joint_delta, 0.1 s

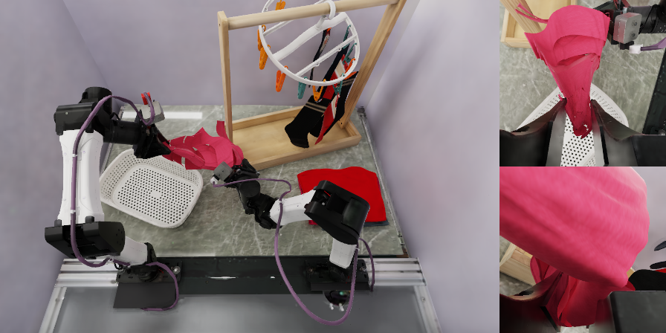R joints 60 104 43 56 41 -46, 330 9 157, 94 33 -8, 27 -60 76, 17. L joints 8 84 103 -90 56 66, 269 218 338, 30 -80 -53, -94 -35 0, 28. Camera -176 5 957, 52 -2 -85, 0 -100 2

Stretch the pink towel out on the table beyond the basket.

R492504484521493497494 L500500500500499500472
